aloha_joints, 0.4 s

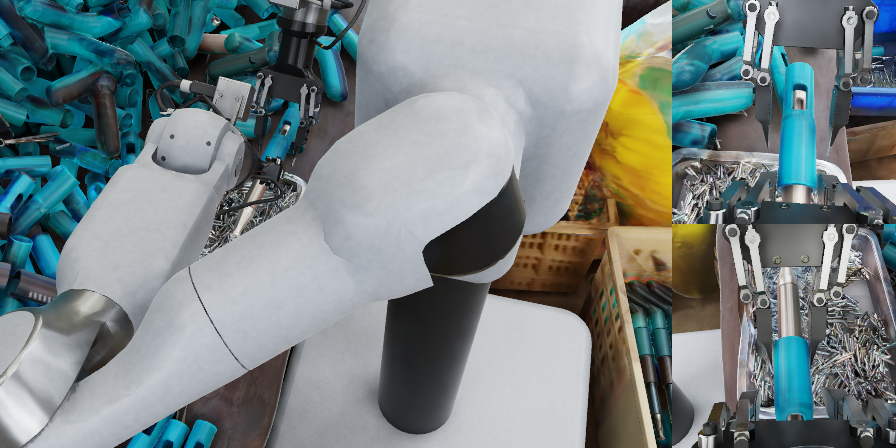R joints -120 -27 36 126 47 2 -11, 247 -133 77, 7 61 -79, 99 -10 0, 48. L joints -9 -53 76 -120 -55 37 7, 251 -101 76, -6 -59 -80, -100 9 0, 29. Camera -6 581 992, 13 -55 -82, -97 -23 0
[-0.163, -0.929, 1.330, -2.096, -0.958, 0.649, 0.118, 0.34, -2.088, -0.466, 0.628, 2.194, 0.826, 0.027, -0.187, 0.55]

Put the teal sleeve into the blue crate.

[-0.163, -0.929, 1.330, -2.096, -0.958, 0.649, 0.118, 0.00, -2.121, -0.485, 0.664, 2.199, 0.841, 0.019, -0.167, 0.56]
